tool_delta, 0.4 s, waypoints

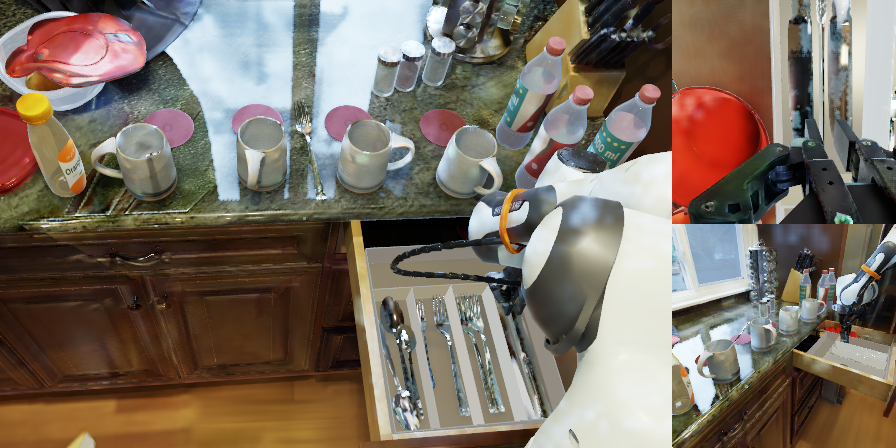R 399 986 480, 2 98 -18, -100 0 -9, 18. Camera 1091, 8 84 54, 100 -9 0

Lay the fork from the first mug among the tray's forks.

R509504454500500500499
